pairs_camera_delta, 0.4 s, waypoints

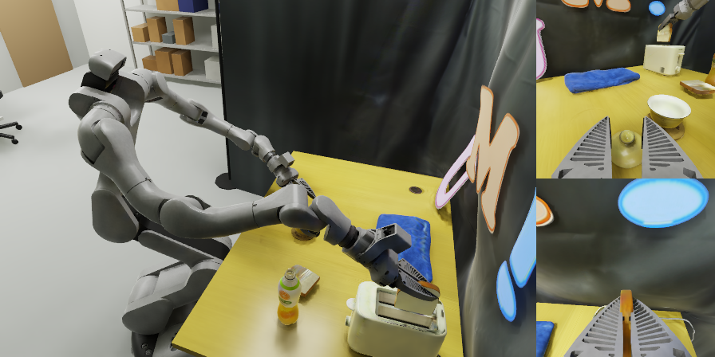R 389 276 832, 82 57 10, -28 55 -79, 9. L 165 88 1433, 60 70 -39, -77 36 -53, 54. Base. Camera 954, 0 -83 -56

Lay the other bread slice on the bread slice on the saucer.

R: position x=-27 y=-36 z=+15 rotation rx=-9.1 ry=-3.8 rz=-4.0 | L: position x=+0 y=+0 z=+0 rotation rx=+0.1 ry=+0.1 rz=+0.0 grip=+1
